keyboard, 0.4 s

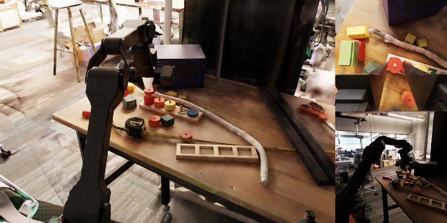R -63 450 945, 10 91 40, 98 -1 -22, 33. Camera 519, 0 50 87, 100 0 0

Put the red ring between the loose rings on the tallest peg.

> f6 x6
